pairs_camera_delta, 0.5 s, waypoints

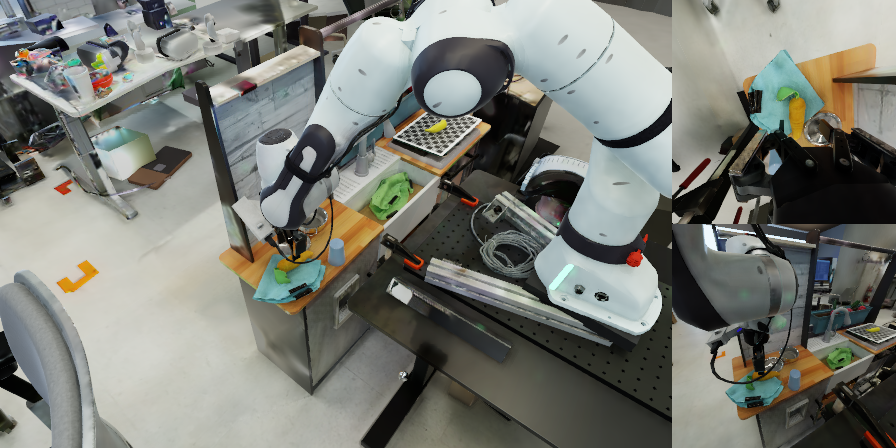R -122 64 1098, 0 71 71, -60 -57 57, 62. Camera 898, 0 -71 -70

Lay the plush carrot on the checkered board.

position x=+3 y=+39 z=+38 rotation rx=-0.6 ry=+0.3 rz=-0.1 grip=-1
